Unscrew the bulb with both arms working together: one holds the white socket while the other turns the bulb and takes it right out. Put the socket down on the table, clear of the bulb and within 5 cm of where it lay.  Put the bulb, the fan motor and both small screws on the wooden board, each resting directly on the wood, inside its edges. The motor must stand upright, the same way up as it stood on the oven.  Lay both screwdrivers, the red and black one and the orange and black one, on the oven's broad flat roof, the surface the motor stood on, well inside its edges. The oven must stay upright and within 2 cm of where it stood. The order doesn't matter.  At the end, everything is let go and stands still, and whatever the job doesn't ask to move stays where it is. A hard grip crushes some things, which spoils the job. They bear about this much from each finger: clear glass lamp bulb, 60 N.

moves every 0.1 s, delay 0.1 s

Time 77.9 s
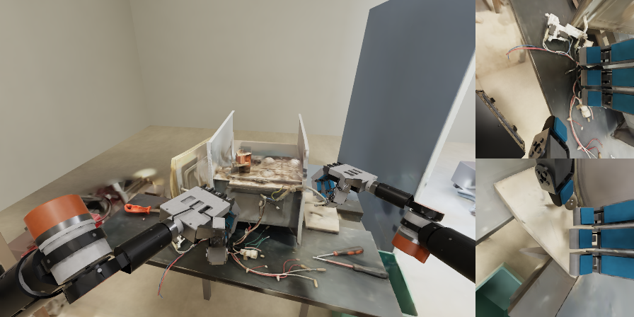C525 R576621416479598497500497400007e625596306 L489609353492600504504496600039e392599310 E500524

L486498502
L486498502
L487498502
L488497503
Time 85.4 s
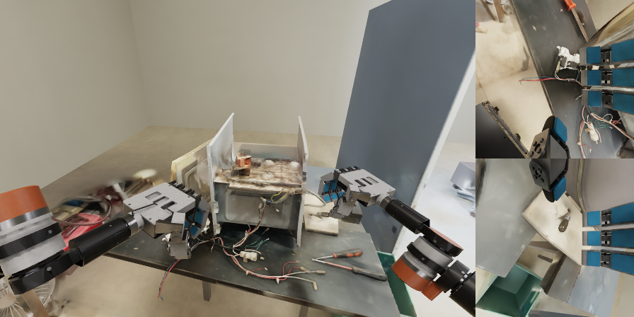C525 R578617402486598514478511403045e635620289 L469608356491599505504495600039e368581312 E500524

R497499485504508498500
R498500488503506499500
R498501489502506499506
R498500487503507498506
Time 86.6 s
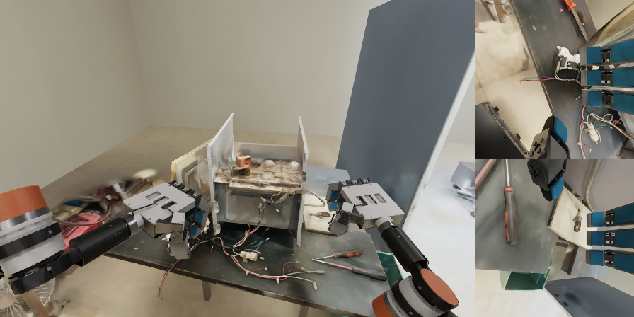C525 R576617386501596526453524415057e620634275 L469608356491599505504495600039e368581312 E500524

R497499489500504499500
R497499489500503500500e500500498
R498499487499503500500e501500499
R498499486499503499500
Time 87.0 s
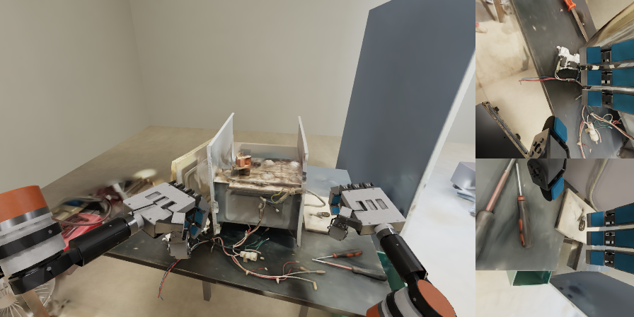C525 R575616381504597526448524418058e617636273 L469608356491599505504495600039e368581312 E500524

R497499486499503499500
R497498486499503499500
R497498486499503500500
R497499486499503500500e500499501
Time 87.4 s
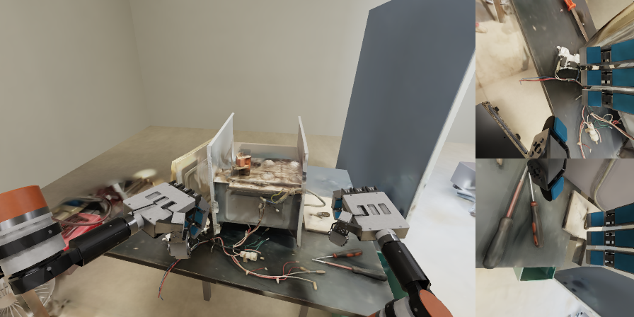C525 R575616375507597524444524421058e615636272 L469608356491599505504495600039e368581312 E500524

R498499490e504497504
R499498491498500500500
R499498488496500501500
R497497486497500501500
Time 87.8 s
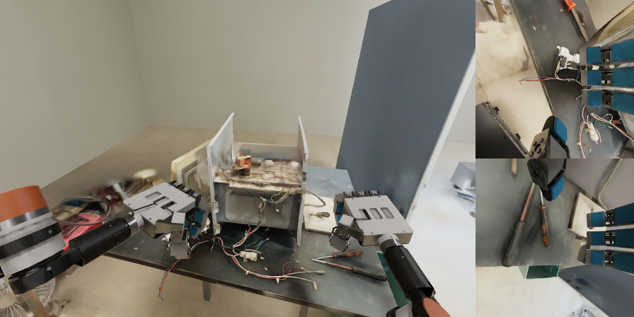C525 R574616371508597522442522421058e615636272 L469608356491599505504495600039e368581312 E500524

R497497486497500501500
R498498487496500502500e501497504
R497498487497500502500e503497505
R498497487497500501500
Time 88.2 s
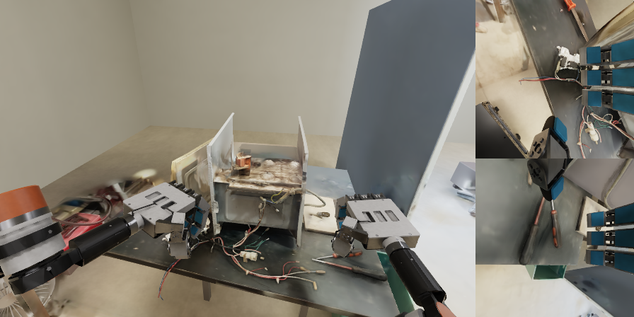C525 R573615364505599516442516420058e613636272 L469608356491599505504495600039e368581312 E500524

R498498490
R498497491498498502500
R499498489496498502500
R499497489495498502500
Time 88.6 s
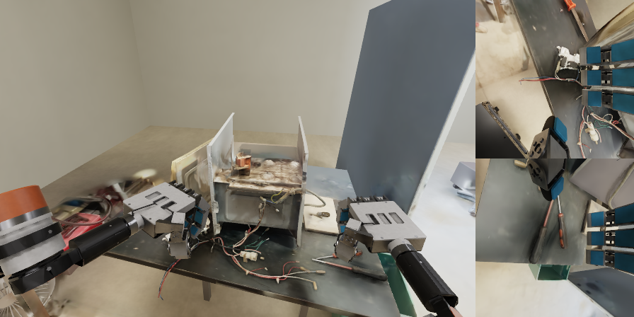C525 R572614360504599511442511419058e612636273 L469608356491599505504495600039e368581312 E500524

R498497491496498502500e503495508
R499497492497498502500e505496507
R500497492498498501500
R499498493498499502500
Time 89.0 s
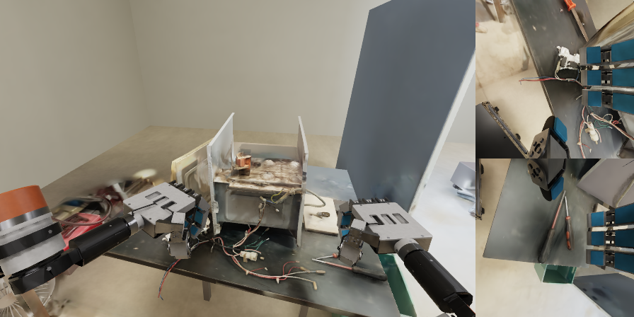C525 R572614356501600506445505417058e612634275 L469608356491599505504495600039e368581312 E500524

R499498494497499502500
R500498496
R500498497499499501500
R499499496498499501500e504496506
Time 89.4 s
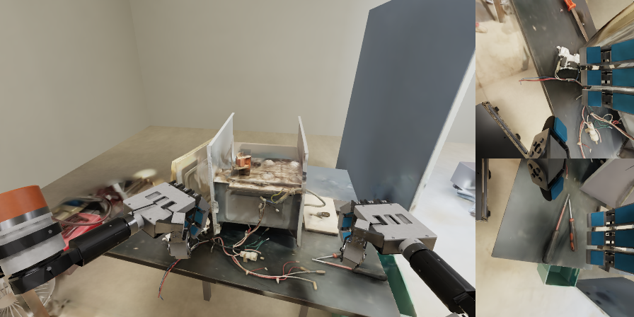C525 R572613353499600502446501416058e611634276 L469608356491599505504495600039e368581312 E500524

R499498495498499501500e504495507
R500498496498498501500
R500499496
R500498497498499501500
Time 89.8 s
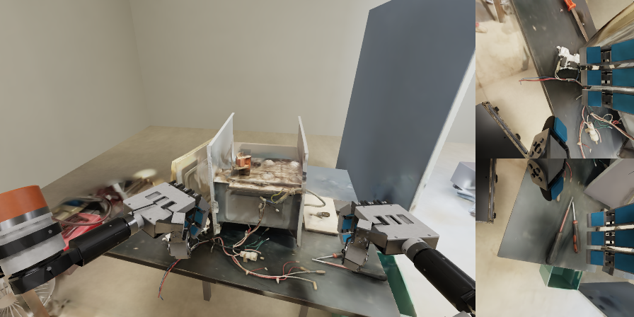C525 R571613351497600499448498415058e611633277 L469608356491599505504495600039e368581312 E500524

R499499497e484502495
R499499497
R499500497498499501500
R499499498
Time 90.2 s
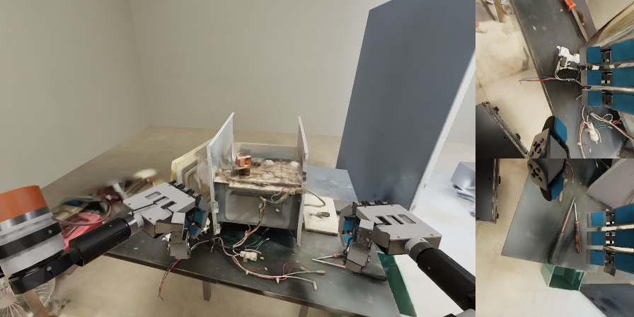C525 R571613350497600497449496414058e604634274 L469608356491599505504495600039e368581312 E500524

R499498498
R500499497499500501500e480501492
R499500497498499502500
R499499498
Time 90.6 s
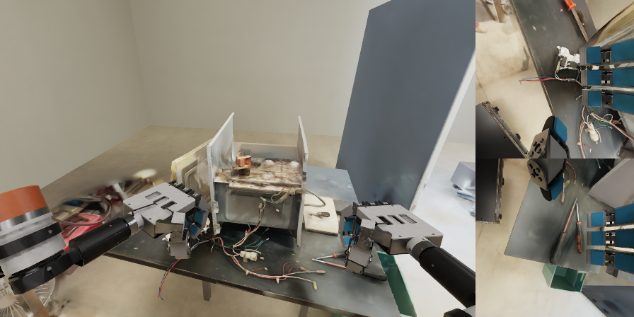C525 R571612349496600495450494414058e598634272 L469608356491599505504495600039e368581312 E500524

R499499498499499501500
R499499497498499501500
R499499497
R500498497e500493488
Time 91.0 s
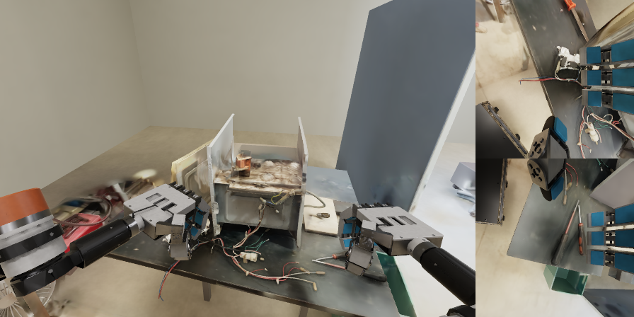C526 R568615348495600493451491413058e590636268 L467611355491599505503495600039e366583310 E500524

R500499498499500501500
hold
L500503500
L500504500
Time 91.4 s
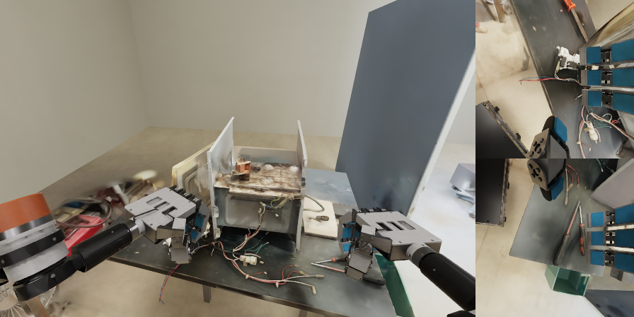C525 R572616345494599492452490413058e594636264 L471611352491599505503495600039e369583307 E500524

L500503500
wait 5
B497503501
B493507502
B490510502
B487514502
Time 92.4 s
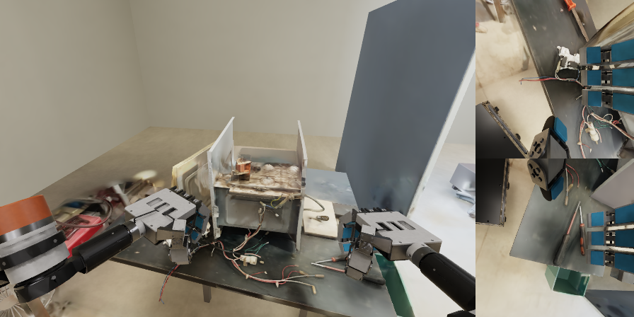C525 R572616345494599492452490413058e593636263 L470612352491599505503495600039e369583307 E500524

B486515502
B486516502
B486516503
B486516503
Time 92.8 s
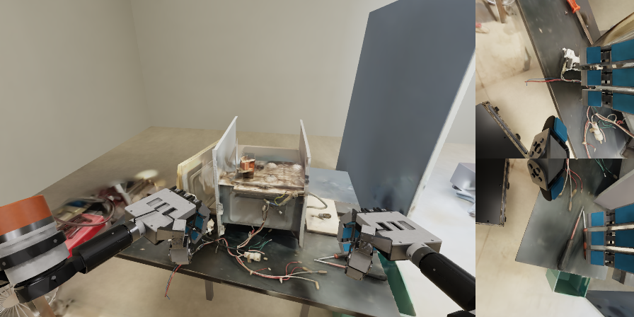C525 R571612348494599492451490413058e591632267 L469608356491599505504495600039e367580312 E500524

B486516503
B485516503
B485516503
B485516503
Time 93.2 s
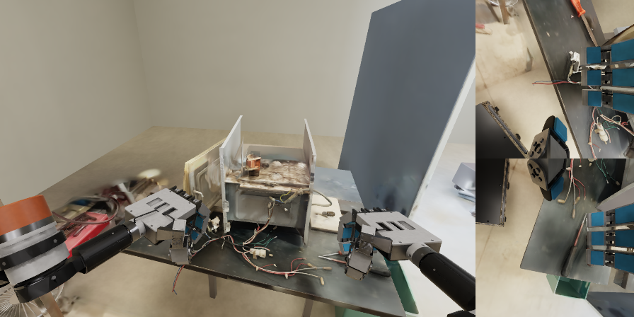C525 R573614344494599492452490413058e595634263 L472610352491599505503495600039e371582306 E500524

B486516503
B486516503
B486516503
B486516503
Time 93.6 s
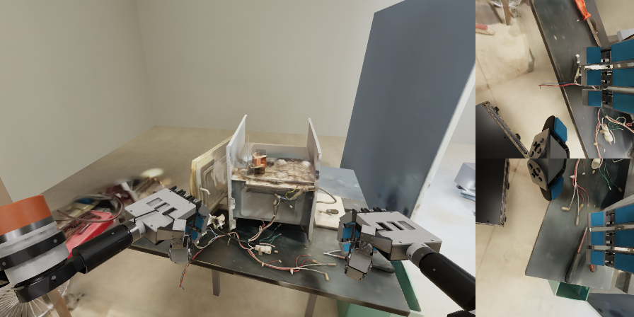C526 R571615344494599492449490414058e590635262 L469612354491599505506495600039e367583311 E500524

B486516503
B486516503
B486516504
B485516503
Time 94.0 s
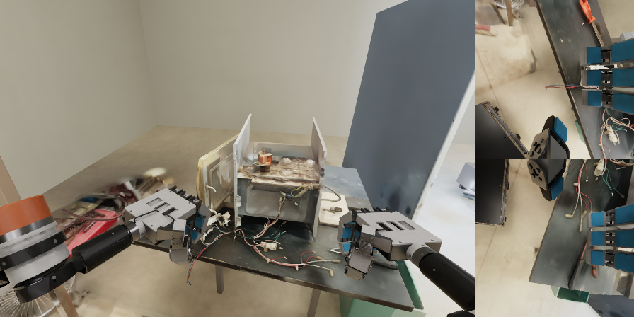C525 R570614349494599492452490413058e592634268 L469611356491599505503495600039e368582310 E500524

B485516503
B485516503
B486516504
B486517503
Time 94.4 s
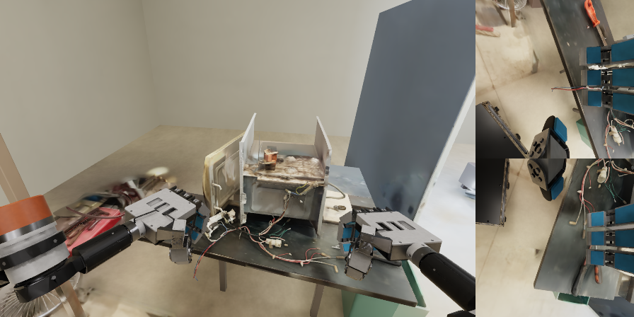C526 R569616346494599492450490414058e589636265 L467613355491599505505495600039e365584312 E500524

B486516503
B486516503
B486516503
B486516503
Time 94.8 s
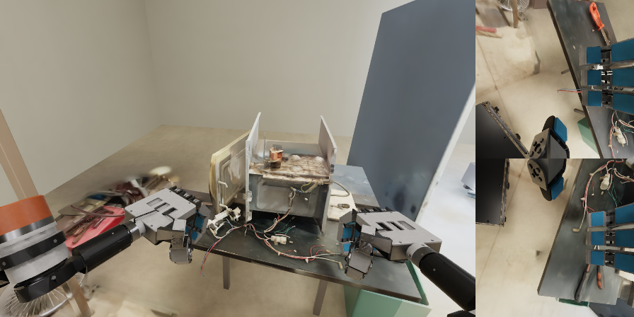C525 R570615346494599492451490413058e591635265 L468611354491599505504495600039e367583309 E500524

B486516504
B490518505
B495519506
B500520507
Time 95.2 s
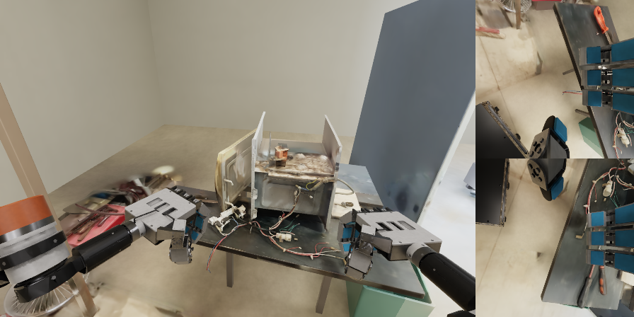C525 R569614345494599492451490413058e590634264 L468610352491599505504495600039e366582308 E500524

B503521507
B505521508
B505521508
B505521508
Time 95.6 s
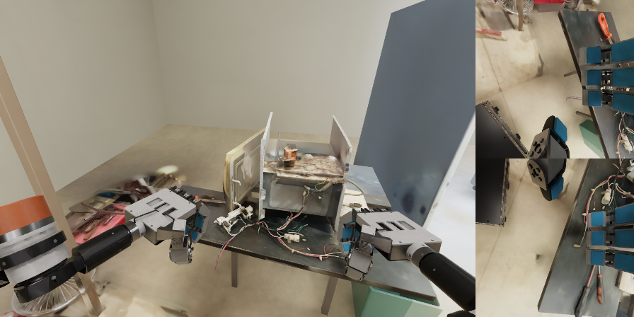C525 R574619346494599492451490413058e595638265 L473615354491599505504495600039e371586309 E500524

B505521508
B505520508
B505520508
B505520508
